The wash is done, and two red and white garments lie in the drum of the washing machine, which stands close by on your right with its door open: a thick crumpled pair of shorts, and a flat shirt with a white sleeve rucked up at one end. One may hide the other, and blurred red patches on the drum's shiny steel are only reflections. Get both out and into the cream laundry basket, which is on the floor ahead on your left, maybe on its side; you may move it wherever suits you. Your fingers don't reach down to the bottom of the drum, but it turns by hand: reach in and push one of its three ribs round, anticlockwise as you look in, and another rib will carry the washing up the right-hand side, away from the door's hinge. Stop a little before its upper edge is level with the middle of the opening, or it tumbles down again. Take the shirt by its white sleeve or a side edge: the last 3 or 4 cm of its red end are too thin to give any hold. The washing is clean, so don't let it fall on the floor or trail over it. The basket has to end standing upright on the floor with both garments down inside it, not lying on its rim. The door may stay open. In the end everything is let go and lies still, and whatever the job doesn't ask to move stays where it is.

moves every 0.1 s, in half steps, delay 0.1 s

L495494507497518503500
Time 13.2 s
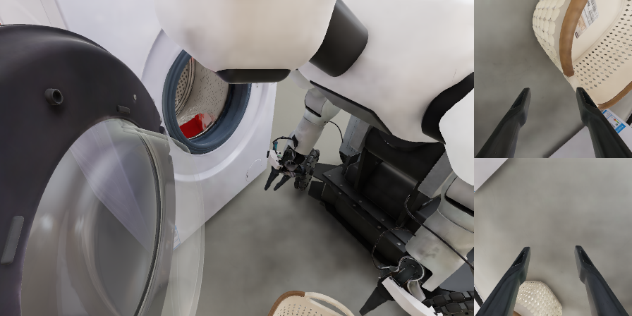C538 R530643389456589490581545538042e559563395 L573644296456587479422451461041e599564313

L488490512494536504500
L486486518493548506500
L484482521494556508500
L484482526495558507500
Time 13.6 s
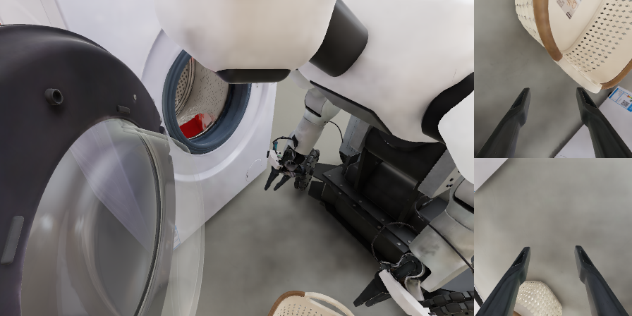C538 R530643389456589490581545538042e559563395 L569641300446584491416446491041e601563310

L482484525492558508500
L480486526492558509500
L476486529492560509500
L469488530490560509500
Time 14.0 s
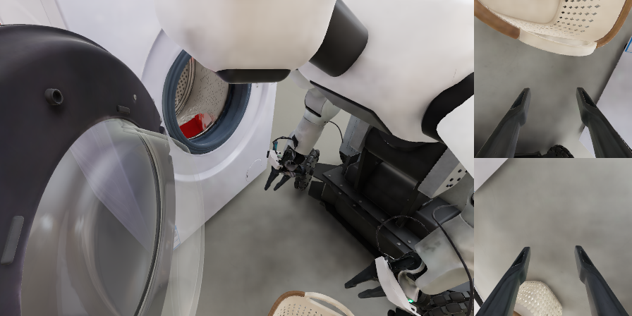C538 R530643389456589490581545538042e559563395 L565638306442581512425442530041e603563305

L466490529489558510500
L461492529486556511500
L457494527483556510500
L452496525479556508500
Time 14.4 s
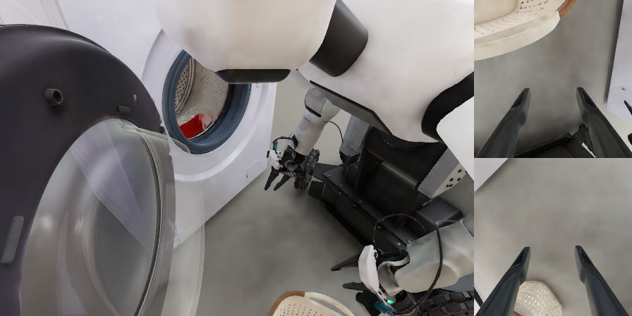C538 R530643389456589490581545538042e559563395 L557636313446579528450442565041e601565300

L448496523475554507500
L443500516468550503500
L439504510462544501500
L432508496456530491500
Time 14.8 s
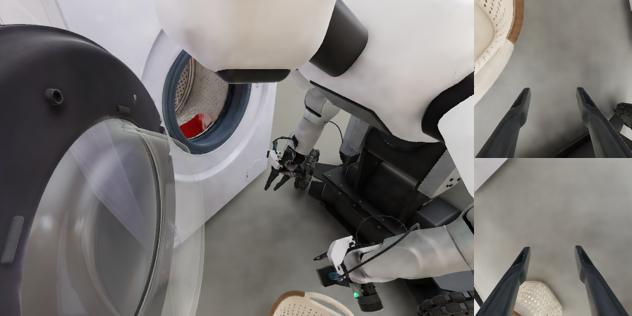C538 R530643389456589490581545538042e559563395 L547637317456586528480461590041e594569298

L428512486451518483500
L435510478457498474500
L447510470462484468500
L464506473472480470500
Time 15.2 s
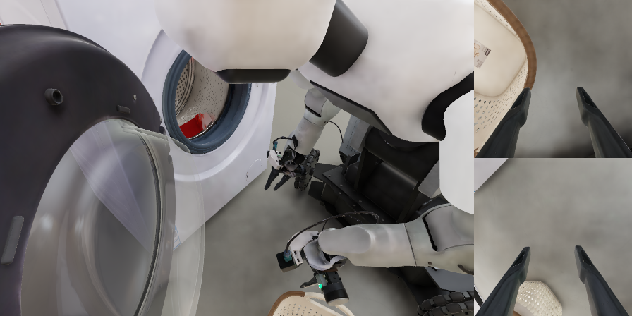C538 R530643389456589490581545538042e559563395 L535640311477597497478498597041e583575301

L476502476480478476500
L487502481485480480500
L491502485489482484500
L494500493495490491500
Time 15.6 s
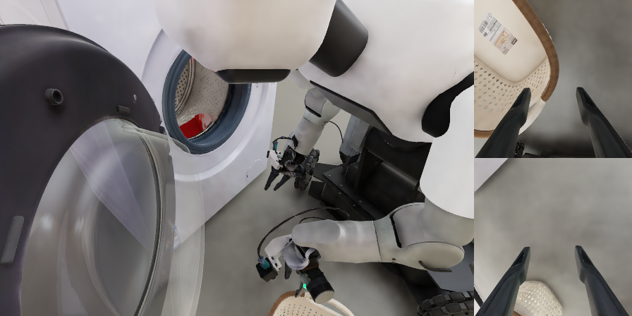C538 R530643389456589490581545538042e559563395 L532640307495598483464514592041e574577303

L496500498e495500515
L498500499e501500513
L502500505
hold
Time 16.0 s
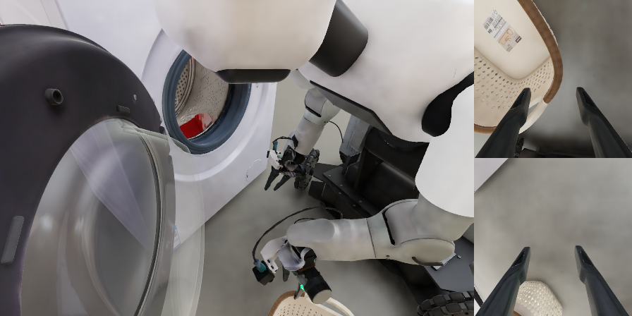C538 R530643389456589490581545538042e559563395 L532640307496598482463515592041e573577305

hold
hold
hold
L496512498498496499500
L491526496496492498500
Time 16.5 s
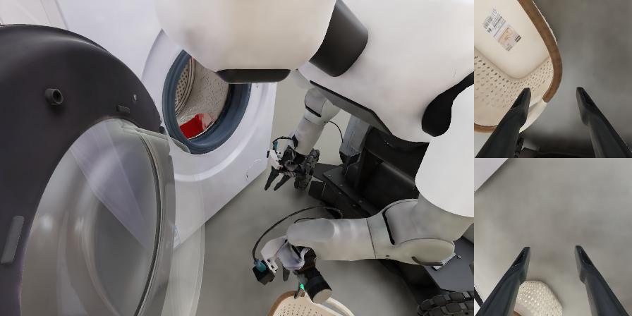C538 R530643389456589490581545538042e559563395 L532641307497598481463516591041e571577305

L489530495496492498500
L492532494496492498500
L495528496
L495524496
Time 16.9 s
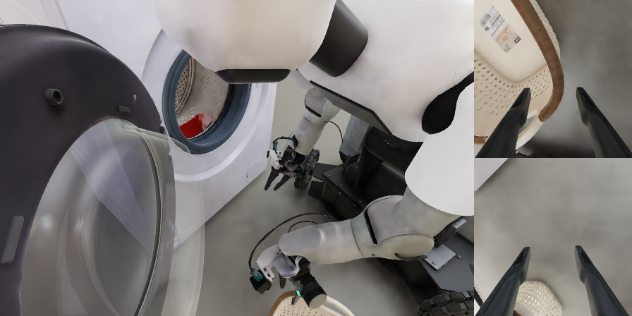C538 R530643389456589490581545538042e559563395 L531648305499598479458519589041e565578307

L498520495
L497514497
L498508499500500500460
L498502499500500500460
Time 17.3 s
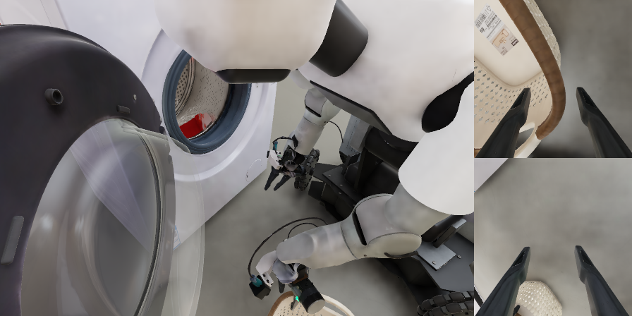C538 R530643389456589490581545538042e559563395 L531651305499598479458519589034e561577307

L498500499500500500474
L498500499500500500491
L500500500500500500490
L500500500500500500490
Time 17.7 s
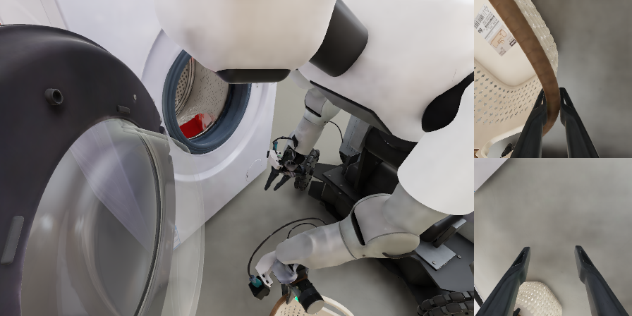C538 R530643389456589490581545538042e559563396 L530651304499598479458519589011e561577307

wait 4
R487488494496490509500 L502488505
R474478489492478518500 L505476509500504500490
R466466483490472524500 L510464513498516499490
R462458477488468527500 L512458518498524499490
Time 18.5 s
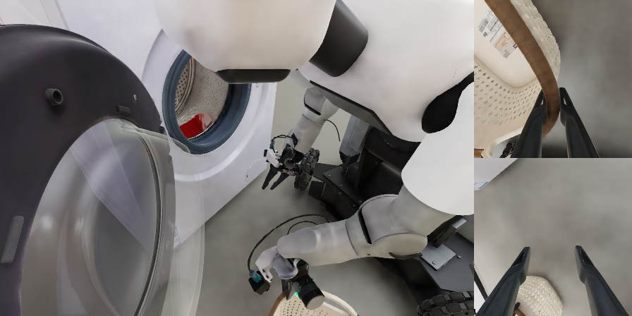C538 R524639386447582479570556545042e559562398 L531646307498598479463519591010e566577306

R460448472487472534500 L511470520500538500491
R456442470487476540500 L506484520500548500491
R456438470489480541500 L505492518499552502491
R456434470489482541500 L508496517499552502491
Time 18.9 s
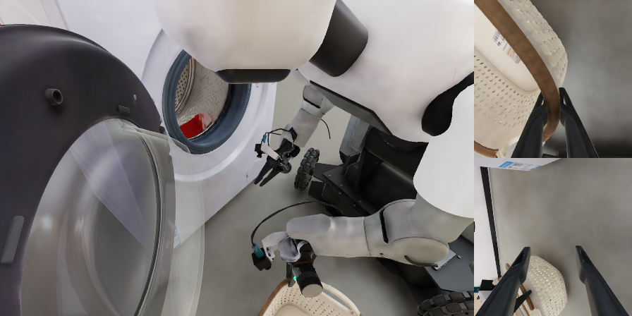C538 R515627380432562461541577549042e559559401 L532642311491598482494518598010e572578304

R458430471491484544500 L511500516498550499491
R457430474496484544500 L508500517498552499491
R458432477500484544500e491494516 L505500518499552502491
R457432479504486545500 L505500518499552502491
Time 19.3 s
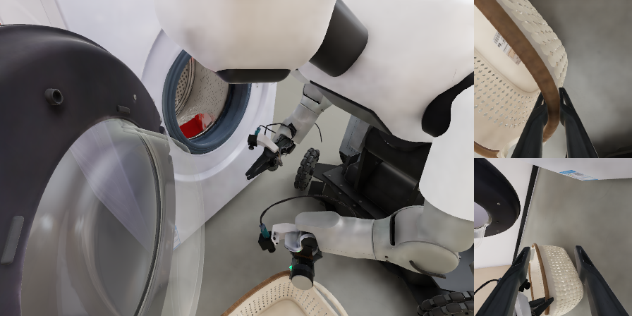C538 R506614374422539451512586549042e559558403 L534642315486598485528518594010e573577301

R461438479510486542500 L506500516499552502491
R460440482516488542500 L506498516499550502491
R460446487522490540500 L506500516497550501491
R458450490526492540500 L506500516499552502491
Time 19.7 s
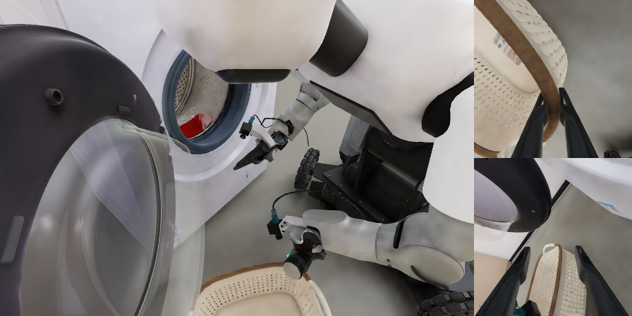C538 R497599370418516445476578558042e557558405 L536642320481598493565518574010e573577297

R460456496530496537500e485504509 L509500515499552502491
R461460498532500536500e485504509 L509498515499552502491
R463462499534502532500 L508498517500552500491
R462464503535506531500 L509500515499552502491
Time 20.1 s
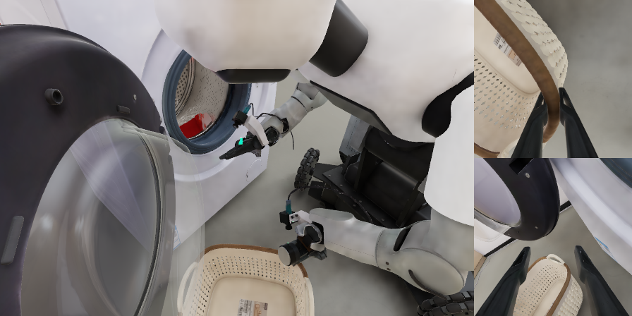C538 R489590369416508447458552574042e555559406 L538642324480598501588518543010e572577294

R461468509535510529500 L509500515499552502491
R461468514536514527500 L511498516500552500491
R461470518537518525500 L511498516499552502491
R463470521535522524500 L511500516499550502491
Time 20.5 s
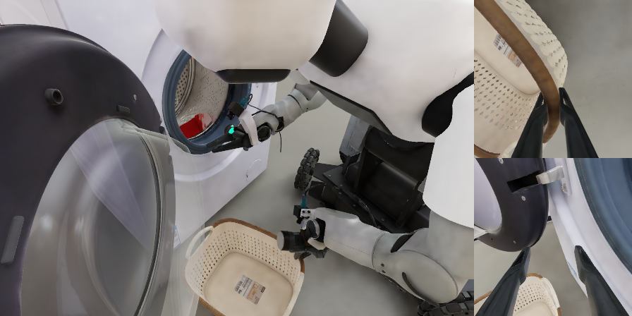C538 R481584372410504457459520589042e554561405 L541642327481598509598518505010e569577291

R463470525532528521500 L511502516500550500491
R463470530530530517500 L511506516499552502491
R467470536526534516500 L509520515500542500491
R469470541524538515500 L507532514501530498491
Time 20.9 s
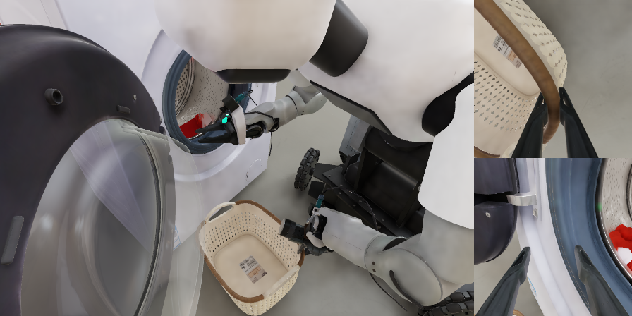C538 R474579378403500476476496597042e553563403 L544643331485598514595518474010e566577291

R475470546519542511500 L505530509498518499491
R481470548516544509500 L501524507498508499491
R489474550510546507500 L502520505
R495476550505546504500 L503516503
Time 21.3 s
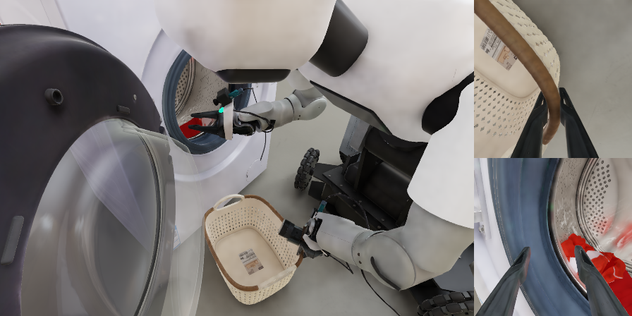C538 R469572389401494512513480597042e552566398 L545649332488598515592517464010e563577296

R503478552498546504500 L502508501
R511480551497546503500e505518450
R516486542495540502500e508516447
R519492537493534501500
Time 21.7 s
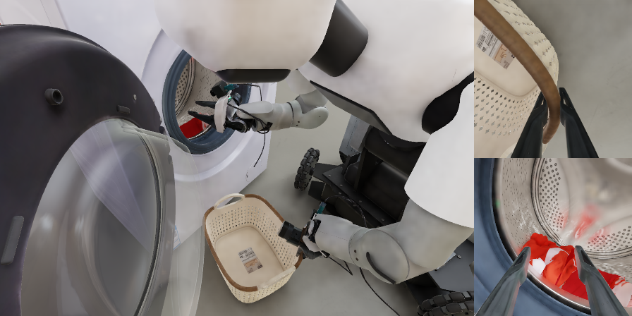C538 R471568399410493543543481588042e552569391 L545650332488598515592517464010e562578297

R519494530494528499500
R518496523496522500500
R510498513497512501500e503504477
R503500503e501504483
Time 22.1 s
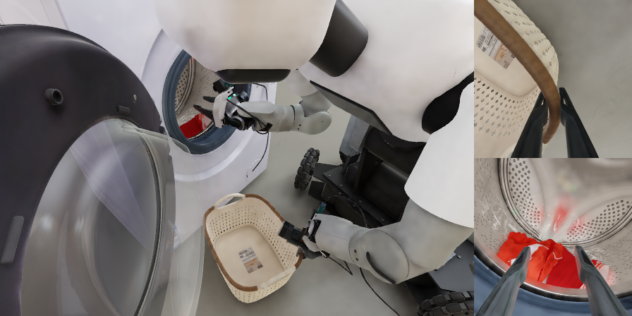C538 R474568404417495556556484581042e553570387 L545650332488598515591517463010e562578297

hold
hold
hold
R482516507484496491500 L500502500501500498532
R461534514470494483500 L500502500501500498532
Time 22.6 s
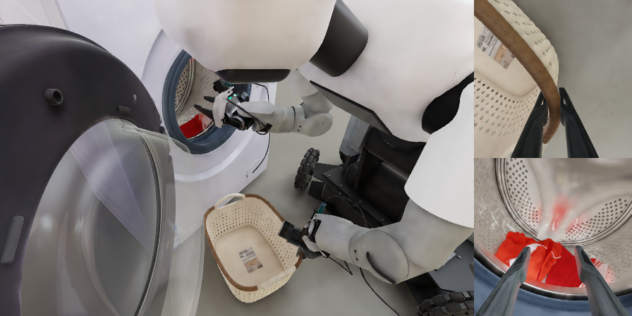C538 R473570405417501556556487582042e551571386 L545651333489598516591517463017e562578297

R450540515461494479500 L497500501500500500524
R445542515455492474500 L498500499499500502506
R448538514453492473500 L501490498
R451536511454494471500e434512506 L503480497
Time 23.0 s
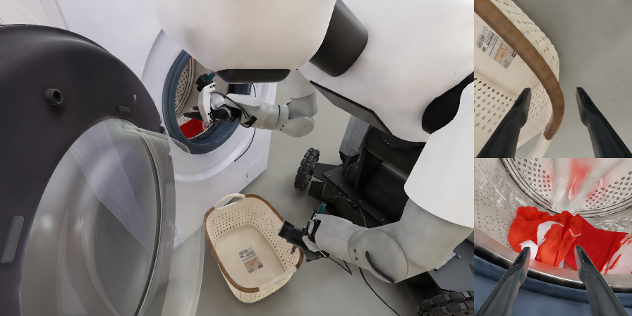C538 R463580408418535546550505586042e541574389 L545650333488598515591517462040e562577296

R456532507454494471500e433510503 L506474492
R461526505452494470500 L507470488
R469518502454492471500 L523464468502508501500
R476512500456494472500 L537462451504516502500
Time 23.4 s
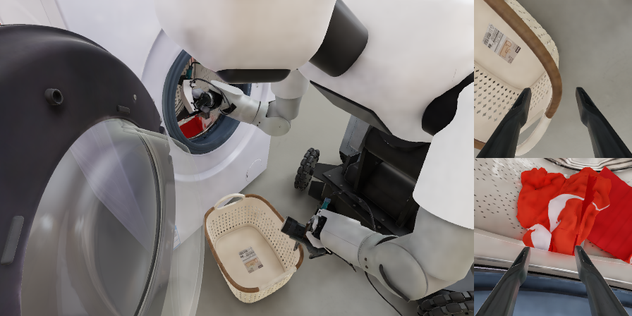C538 R456586409427564526549522584042e529575392 L546644331488598516591518462040e565576290

R483508499461494474500 L548476430503524503500e510468417
R488502497468496479500e459490508 L552486420505526504500e507462420
R493500497474498484500e469492506 L549492414504528506500
R495496496477496488500 L554496417504528506500
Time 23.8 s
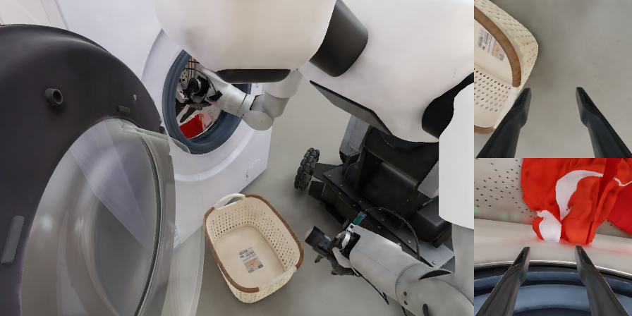C538 R453588408440580503551535578042e520573395 L557639318488597523582523447040e568570274

R498498499487498494500 L554498417505528504500
R497498503 L553498419505528504500
L529500449501514503500
L508500482
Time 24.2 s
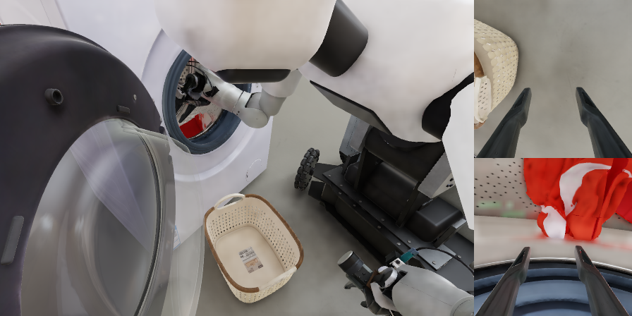C538 R453588408443582496552539576042e517572396 L568638301490595529569528433040e571562265

hold
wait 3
R487516494508494492500
R474534489513488486500
R470546484515480476500
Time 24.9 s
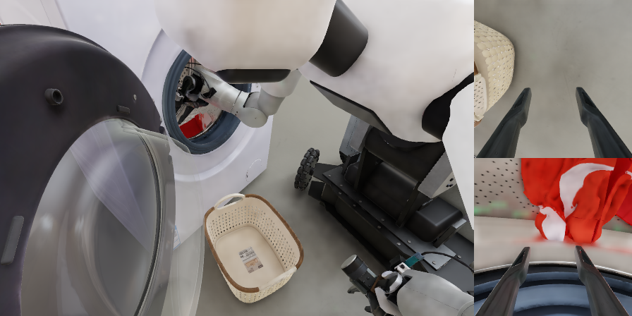C538 R450592407448585498550533580042e514570396 L568638301490595529569528433040e572562264

R469552482518476469500
R475546491513480471500
R482538501508488473500e453468508
R486532507504496482500e463474505
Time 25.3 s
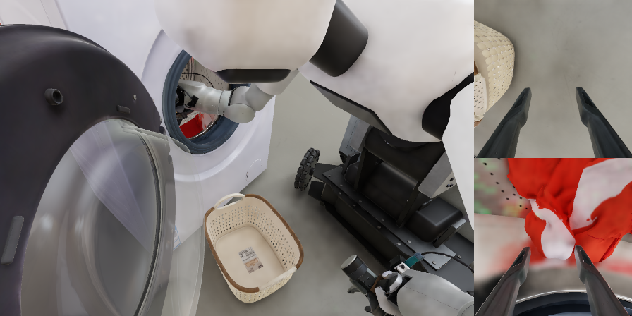C538 R445601405466594500544516588042e506567396 L568638301490595529569528433040e572562264

R488526512500502491500
R492524503497502497500
R495522496497500497500
R499522493
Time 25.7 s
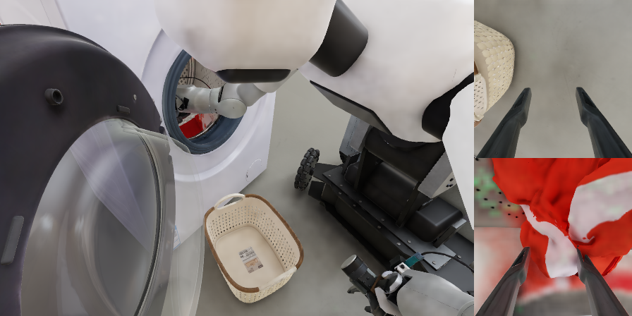C538 R443607406472596499545514588042e500563396 L568638301490595529569528433040e572562264

R500518491
R502512490499498497460
R504510491497498497460
R507510490497498497461
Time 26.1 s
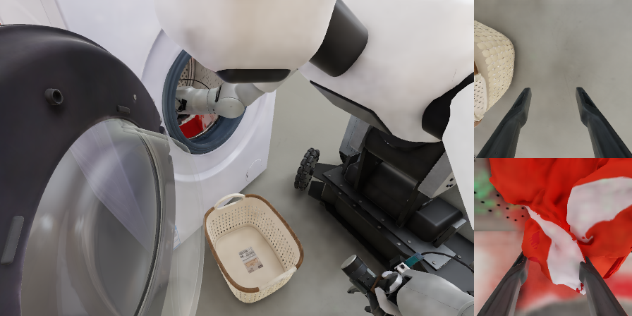C538 R442608406473596499546514588040e499562395 L568638301490595529569528433040e572562264

R506506492499498497461
R506506492499498497461
R505508493
R505508493
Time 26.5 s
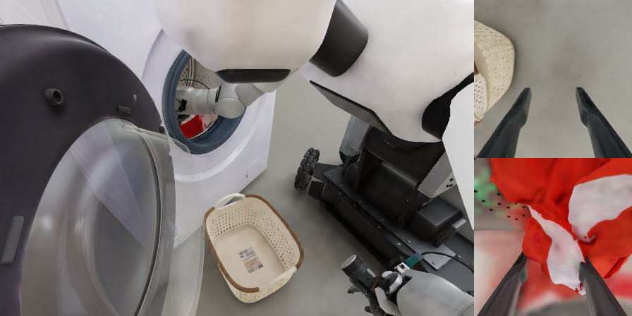C538 R442608406473596499545514588040e499562396 L568638301490595529569528433040e572562264

R505506493
R505506493
R505508493
R505508493
R505506493
R505506493
R503486497500490504490
R500466500500482511490
R505456513513474519464
R510452522526470525483
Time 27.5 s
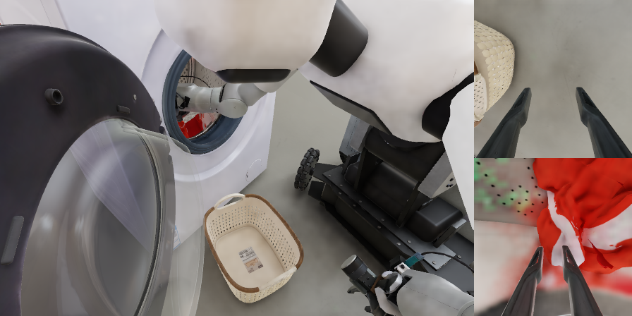C538 R442603406466594497535515592009e502563398 L568638301490595529569528433040e572562264

R522466525540468524500
R524476526547468523500
R531488520549470517500
R534490517553470514500e556492538
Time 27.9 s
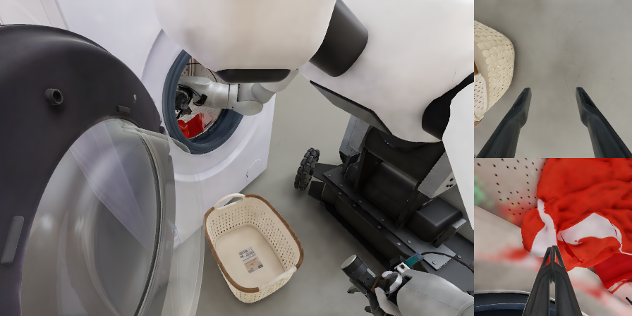C538 R446594411446582517509486599000e514565406 L568638301490595529569528433040e572562264

R536494512552470510500e551484538
R538492512556472507500
R535492509555472504500
R532490507556470503500
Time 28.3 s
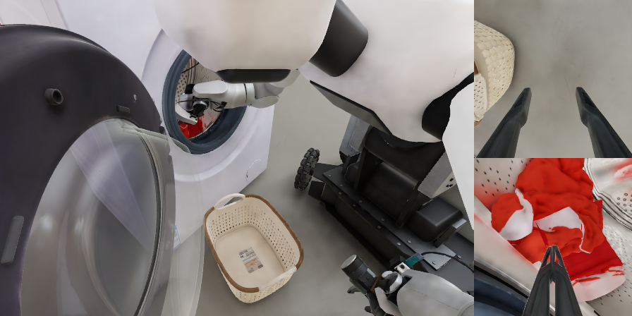C538 R453592414435567535491448585000e524562412 L568638301490595529569528433040e572562264

R534482506557474503500
R537476505556478507500
R533464514556488512500
R530452522556496516500
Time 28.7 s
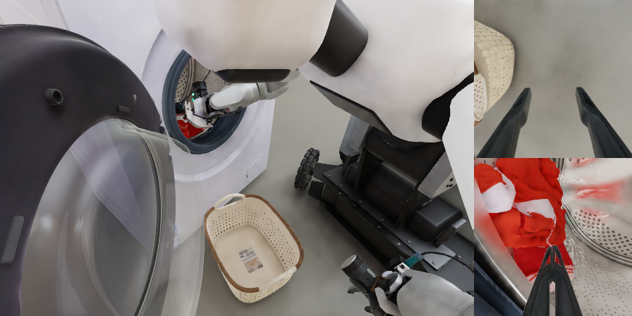C538 R459586415426548547484419557000e529558416 L568638301490595529569528433040e572562264

R520452524548500515500
R512458527542504510500
R506464522534506508500
R503472519528506506500
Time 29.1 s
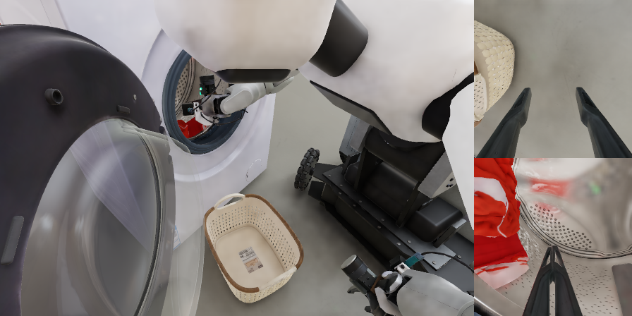C538 R462577420423521560494404526000e532554419 L568638301490595529569528433040e572562264

R502486510514504502500
R503498503
hold
hold
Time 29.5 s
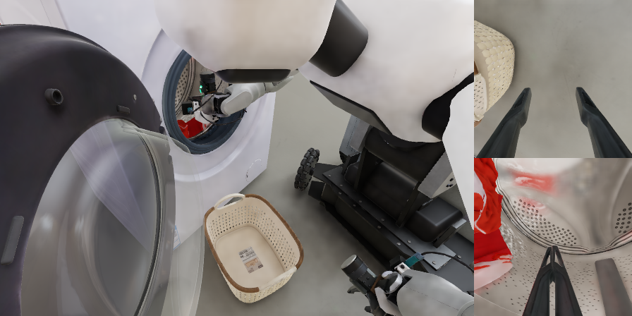C538 R462574422424514563496401517000e531554419 L568638301490595529569528433040e572562264

R501506498482504505514
R501514494466508509514
R495516491453514512525
R491518490445516515516
R488518488441518515520
